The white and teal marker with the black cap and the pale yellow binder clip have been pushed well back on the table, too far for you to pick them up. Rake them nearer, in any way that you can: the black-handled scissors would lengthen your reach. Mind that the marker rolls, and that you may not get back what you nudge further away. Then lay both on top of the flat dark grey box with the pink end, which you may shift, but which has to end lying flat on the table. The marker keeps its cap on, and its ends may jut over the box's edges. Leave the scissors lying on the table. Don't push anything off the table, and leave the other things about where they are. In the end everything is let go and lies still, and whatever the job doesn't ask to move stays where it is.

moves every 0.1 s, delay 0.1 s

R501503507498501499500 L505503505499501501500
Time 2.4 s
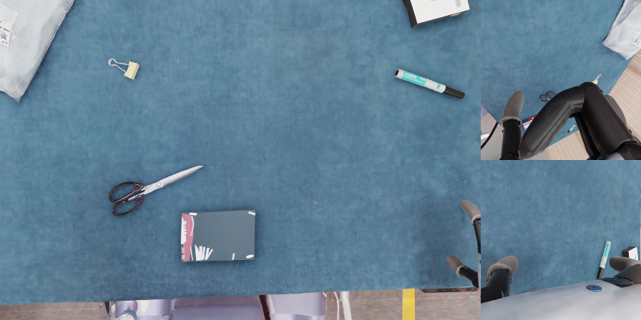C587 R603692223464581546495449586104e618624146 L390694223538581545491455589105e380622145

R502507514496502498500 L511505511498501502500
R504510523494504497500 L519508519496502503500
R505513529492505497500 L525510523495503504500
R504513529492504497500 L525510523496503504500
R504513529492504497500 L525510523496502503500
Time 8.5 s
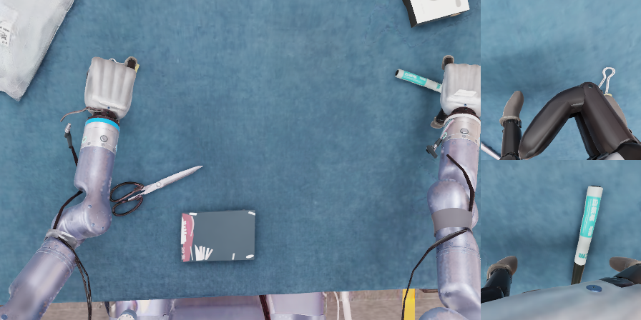C587 R612725288499600497521503598104e577643195 L450732289498600498522503598105e434642199

L500500500
L500500500500500500500
hold
hold
hold
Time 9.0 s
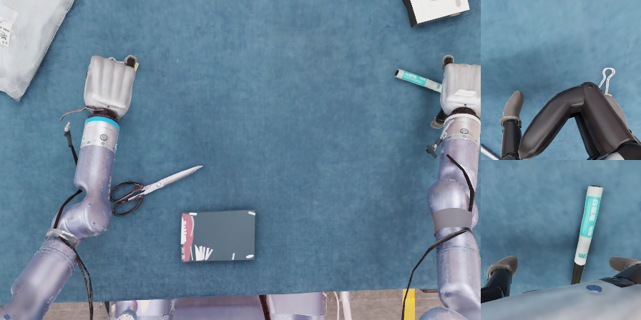C587 R612725288499600497521503598104e577643195 L450732289498600498521502598105e434642199

hold
L500501496
L499502492498500499500
L498504485
L496506480
L496506475
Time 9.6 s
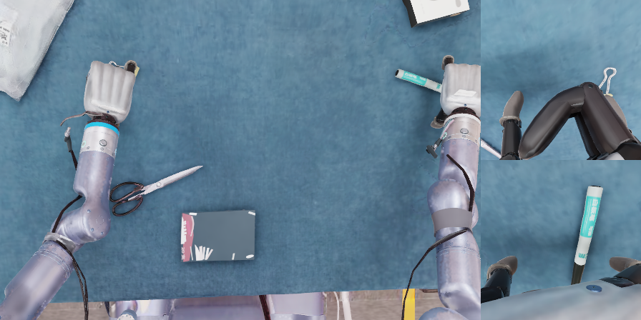C587 R612725288499600497521503598104e577643195 L450732286499600497521503598105e431641200

L497505473
L498505481
L498504484
L498504482
L498504482
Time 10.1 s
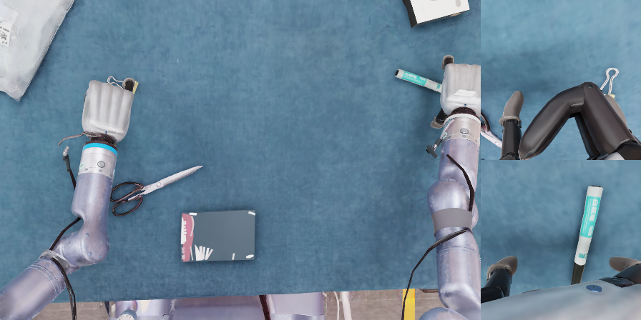C587 R612725288499600497521503598104e577643195 L449732278499600498521502598105e426638199

L498504485
L498504488
L498504489
L498504489
L498505488
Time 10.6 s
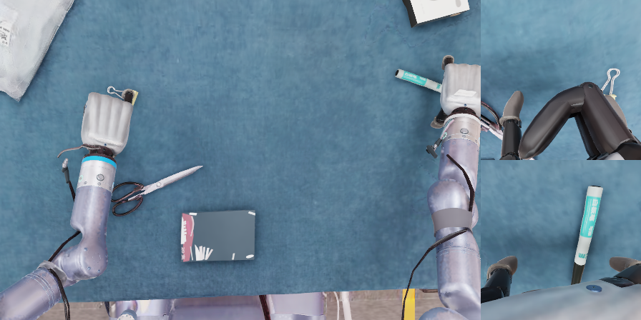C587 R612725288499600497521503598104e577643195 L449732273499600498521503598105e423637199

L498505489
L499505492
L499505494
L499504495
L499504495
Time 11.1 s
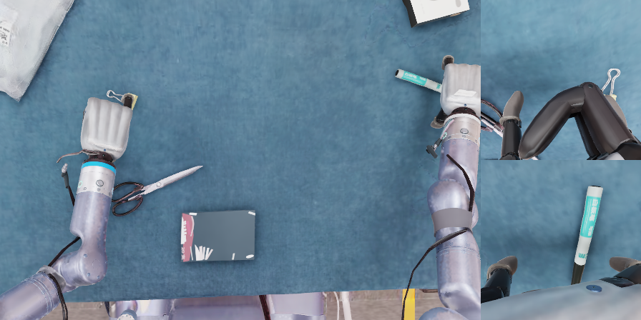C587 R612725288499600497521503598104e577643195 L449733271499600498521502598105e422637198

L500500500500500500500
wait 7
L501496501
L501492503500501500500
L506491516500507500479
L509492528501511500479
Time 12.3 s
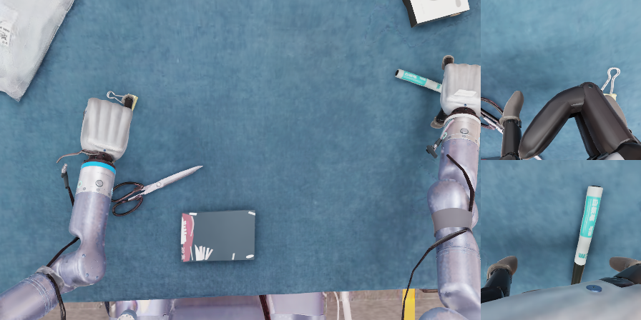C587 R612725288499600497521503598104e577643195 L449732271500600496524504597099e422636198

L505493521502507500494
L505496517502506500482
L508498519501508500481
L505497520501507501495
L504498514501505501500
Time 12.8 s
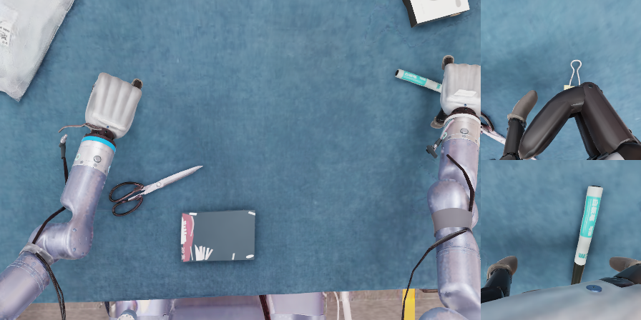C587 R612725288499600497521503598104e577643195 L452730282500600498537502593065e423638198

L504502510501504500494
L503504509501503500494
L501505507500503501500
L502503506
L500504504
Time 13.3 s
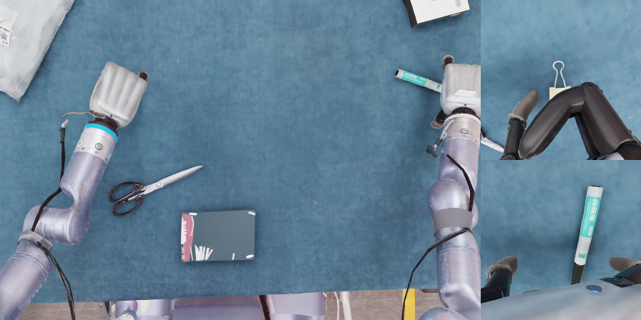C587 R612725288499600497521503598104e577643195 L454732286500600498542502591060e425642197

L500505502
L500506501
L499502501
hold
L499498502
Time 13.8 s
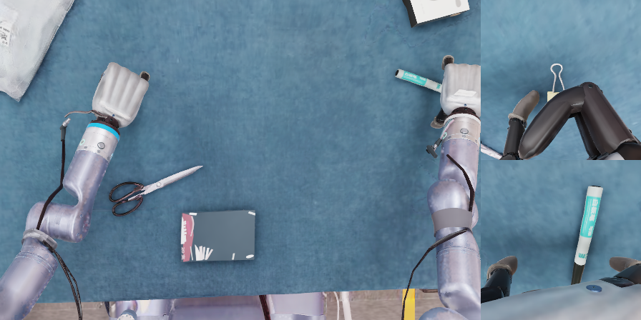C587 R612725288499600497521503598104e577643195 L454735286499600498543502590059e427645196

L499497503
L499497503
L500498501
hold
hold
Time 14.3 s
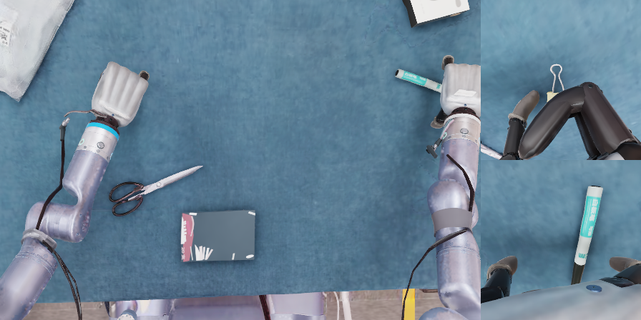C587 R612725288499600497521503598104e577643195 L454734287499600498543502590059e427645197

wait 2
L501501498500495500489
L502503496500489500489
L506504496500491497484
L505504498500497498488
L501503499500500500466
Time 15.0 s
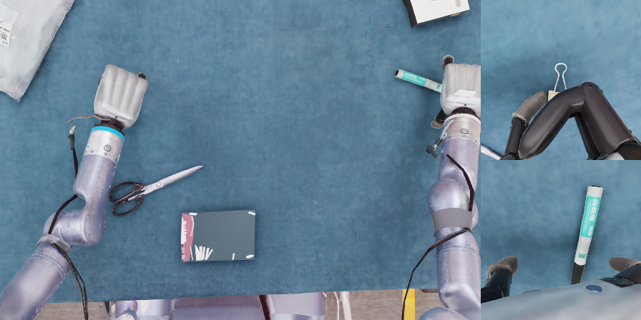C587 R612725288499600497521503598104e577643195 L455735286499600499534501594036e429645197

L500501500500500500470
L501497499500500500475
L500493499500500500475
L499485498500500500475
L499479496
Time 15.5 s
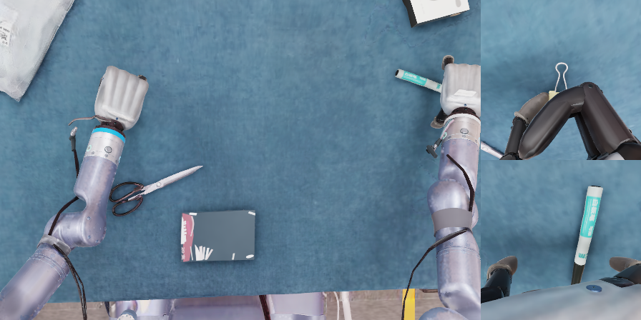C587 R612725288499600497521503598104e577643195 L455733285499600499534502594031e428642198

L499477495
L498478495
L498487497
L499495500
hold
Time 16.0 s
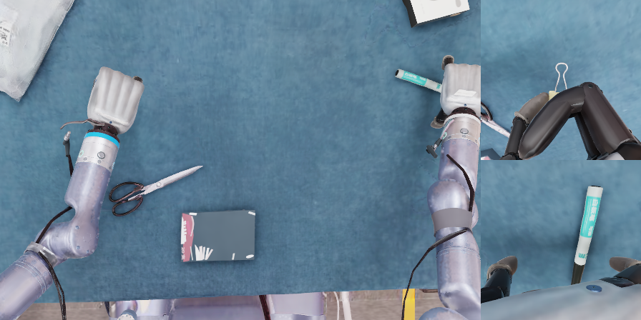C587 R612725288499600497521503598104e577643195 L454725283500600499534501594031e423634200

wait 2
L505500492500502500490
L509500485500503500490
L512500477500505501490
L514498472500506501490
L513499473500505500490
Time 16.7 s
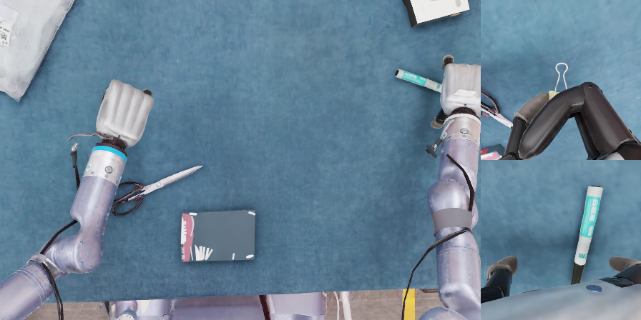C587 R612725288499600497521503598104e577643195 L459725275499600499539501592031e422632199

L513499474500505500490
L514498472500506500490
L515498471500506500490
L514499472500505500490
L515499471500506500490
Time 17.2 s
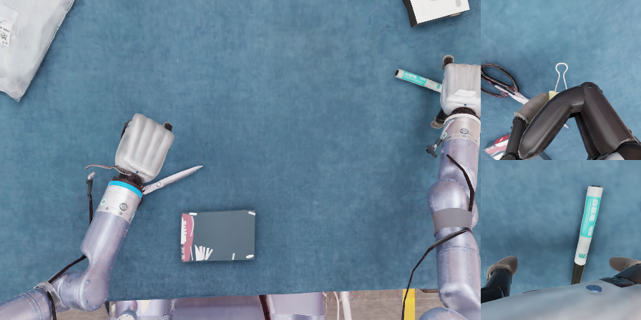C587 R612725288499600497521503598104e577643195 L468724261499600499549502587031e419631199

L515499471500506500490
L515499471500506500490
L516499470500506500490
L516500471500506500490
L516500471500506500490
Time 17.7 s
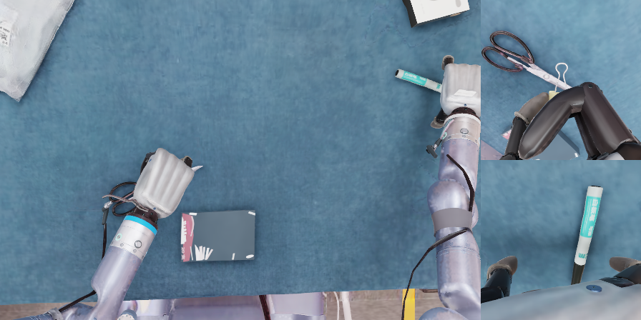C587 R612725288499600497521503598104e577643195 L476723246499600499558502581031e419632199

L517499469500506500490
L517499470500506499490
L518501470500505499490
L517502469500505500490
L516503472499505500490
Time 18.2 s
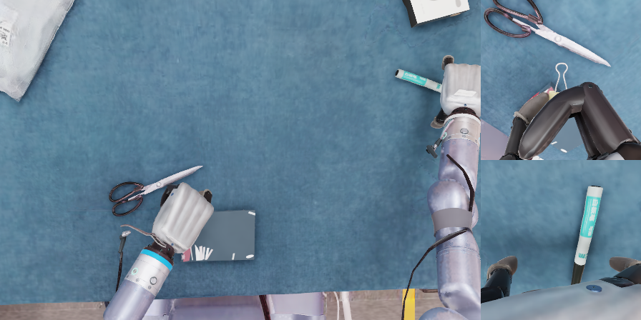C587 R612725288499600497521503598104e577643195 L485723231498600500566501575031e421636198

L513506478499504499490
L511508483
L509509484500502500490
L507507488
L504505493
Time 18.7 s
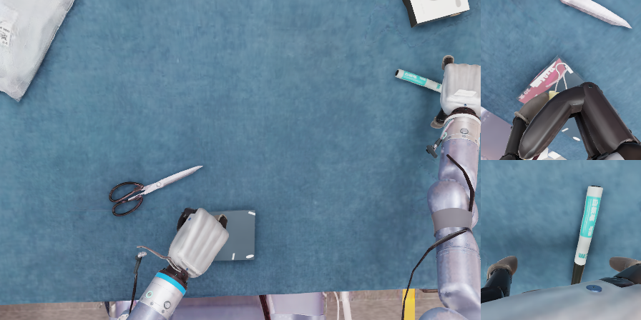C587 R612725288499600497521503598104e577643195 L491726221499600499570502571031e425643197

L502505496
L501506497
L502507496
L502507497
L502506497
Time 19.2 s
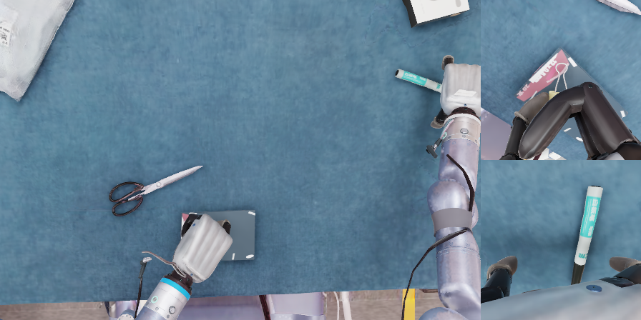C587 R612725288499600497521503598104e577643195 L493729218499600499571502571031e427646196

L500505499
L500505500
L500504500
L500502499
hold
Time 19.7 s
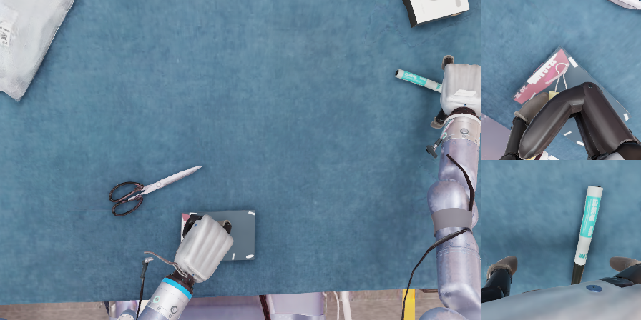C587 R612725288499600497521503598104e577643195 L493731218499600500570501571031e428648195

hold
L500501499500501500514
L500501499500501500506
hold
hold
hold
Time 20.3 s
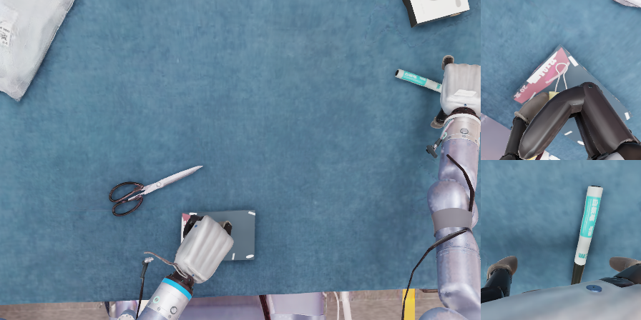C587 R612725288499600497521503598104e577643195 L493731218499600500571501570031e427648195

hold
L500499500500500500511
L500498500500500500511
L500496500500500500516
L500495501500500500515
L501489501500500500511
L501484501500500500506
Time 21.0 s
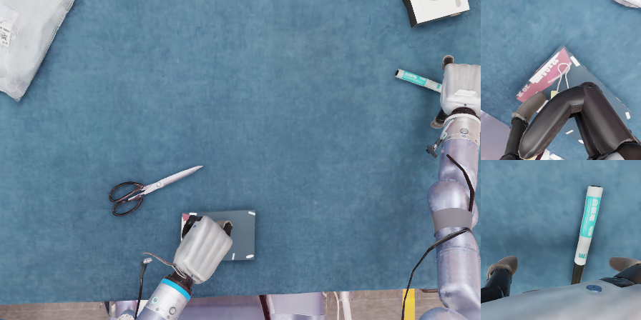C587 R612725288499600497521503598104e577643195 L492730218499600499571502570046e426646196

L495478503501500499512
L487475505501500500511
L476479508501500500519
L468485509501500500516
L469491508501499501509
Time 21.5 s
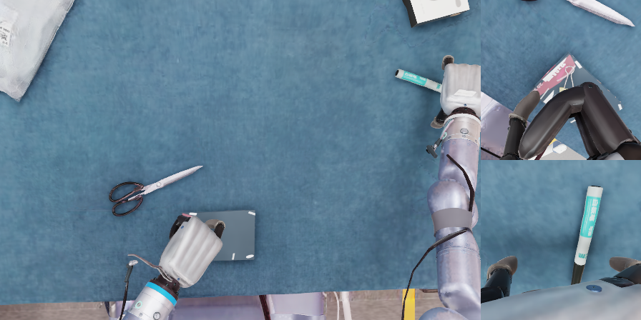C587 R612725288499600497521503598104e577643195 L486721219500600498571501570064e420638197

L470491508501500501517
L469490507500500500516
L470491508501500500509
L473484507501500500516
L474476506501500501515
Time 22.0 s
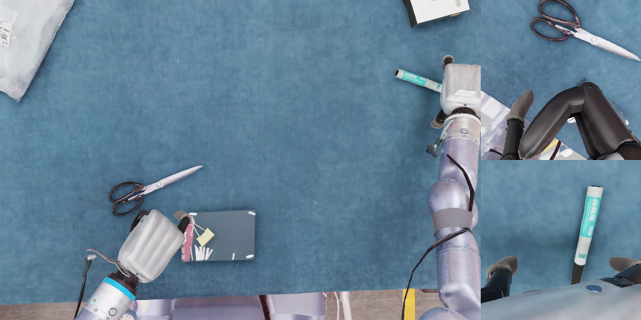C587 R612725288499600497521503598104e577643195 L470716222500600498571502571087e408625194

L484472506501500501514
L494474503501500500510
L501484501501501500506
L501494502
L502498501
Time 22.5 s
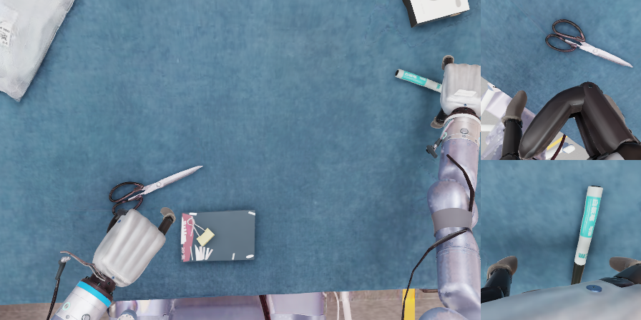C587 R612725288499600497521503598104e577643195 L465707223498600499571502571099e404615191

L502498501
L502498501
L502498501
L502498501
hold
hold
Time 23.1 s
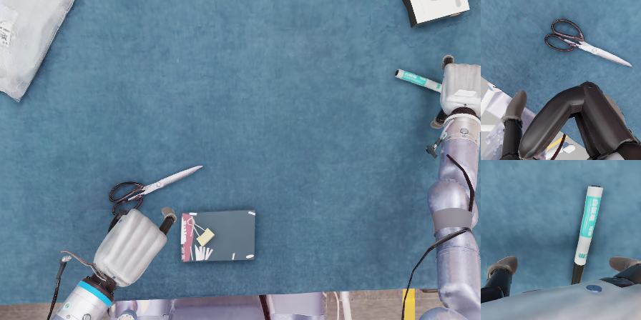C587 R612725288499600497521503598104e577643195 L465706223499600499571502570099e404614192

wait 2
R499503499
R499506497
R499507496
R500506496
R500506497
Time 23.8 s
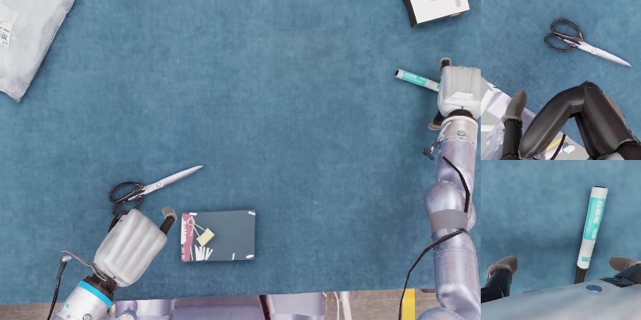C587 R612727287499600497521503598104e577644194 L465706223499600499571502570099e404614192

R500506497
R499506496
R499506496
R501505496
R501505497
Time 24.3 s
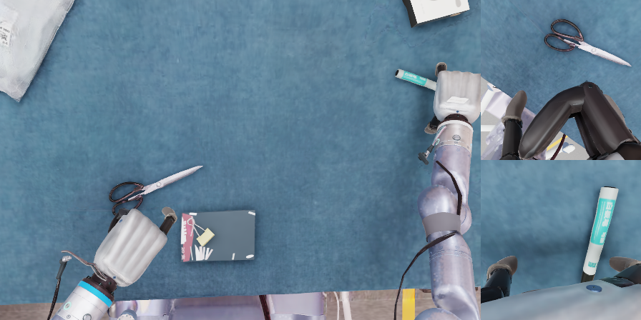C587 R611730285499600497521503598104e577646193 L465706223499600499571502570099e404614192

R499507496
R499506496
R499505496
R500505496
R500504497
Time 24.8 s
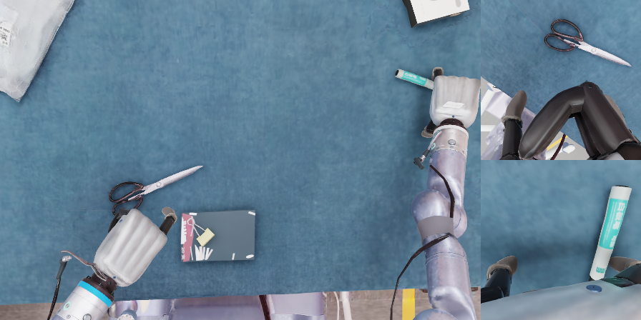C587 R611733283499600497521503598104e577648193 L465706223499600499571502570099e404614192

R500504497
R499505497
R499506497
R500500500
R500500500
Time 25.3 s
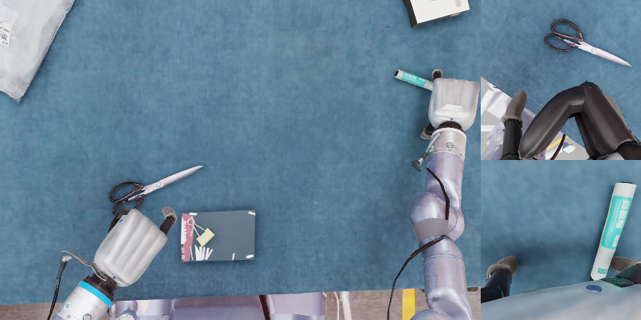C587 R611734283500600498521502598104e576649192 L465706223499600499571502570099e404614192

R500500500
hold
hold
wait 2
R499500497
R497501494
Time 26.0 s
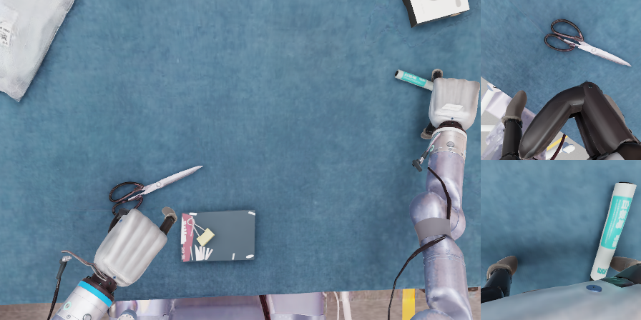C587 R611734282499600497520503598104e577648192 L465706223499600499571502570099e404614192

R497502492500501500484
R496503491500501500484
R495505490500500500476
R495505490500500500482
R495505490499500501495
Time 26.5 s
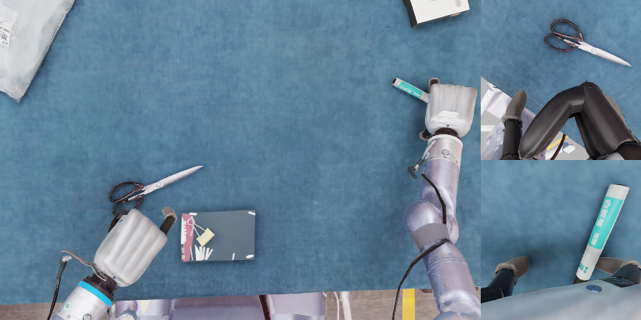C587 R609734280500600499521501598075e581643193 L465706223499600499571502570099e404614192

R496505493
R496505493499500501487
R494506491499500501487
R494505490499500501495
R496504493
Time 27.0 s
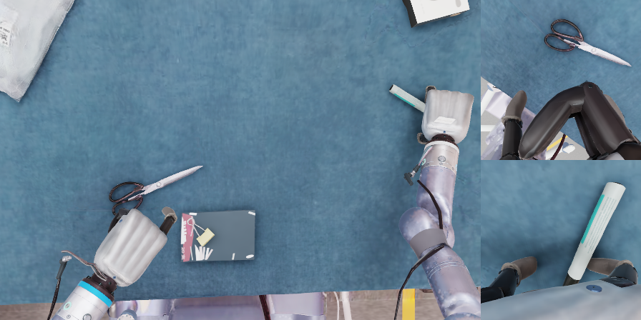C587 R608734277500600499521501598059e583641193 L465706223499600499571502570099e404614192

R498504495
R498504496
R498504497
R500500500500500500500
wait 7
R497499504500503500500
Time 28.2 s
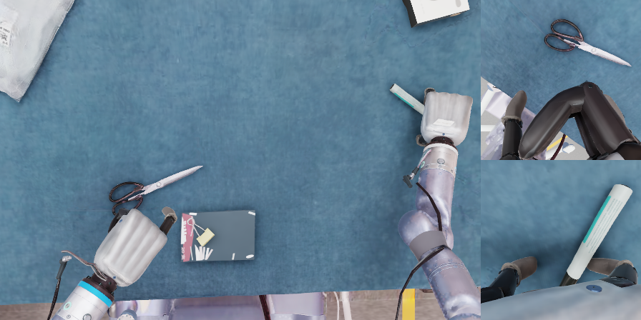C587 R608734276500600499521501598059e583640193 L465706223499600499571502570099e404614192

R494498509500506500500
R493499509501505501483
R494500507501503501483
R498501504500502500477
R499501503501501500483
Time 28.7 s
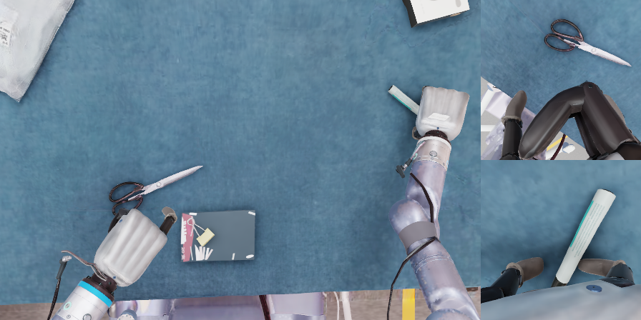C587 R606735279500600498527502596035e579642195 L465706223499600499571502570099e404614192

R500501502501501500475
R501500501500500499481
R501495502500500500488
R501490502501500500488
R501481500501501500488
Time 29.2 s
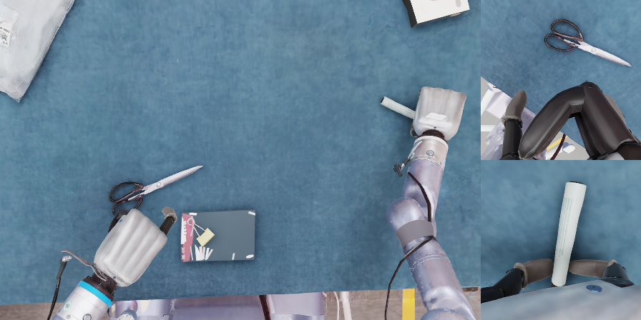C587 R605735278499600498528502596016e578642195 L465706223499600499571502570099e404614192

R501474499
R502472499
R502474498
R502484500
R503492503
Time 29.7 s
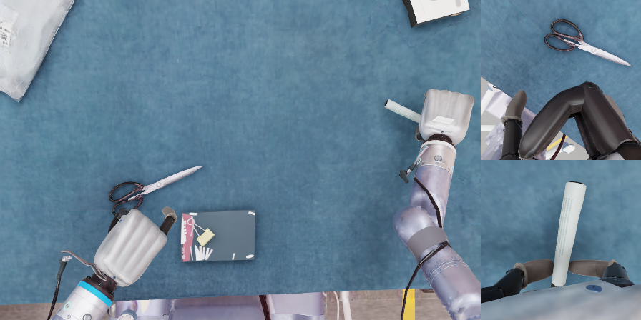C587 R604726276499600497528503596016e583631197 L465706223499600499571502570099e404614192

R502497502
R502497502
R502497502
R502496503
R502497502
R501498502
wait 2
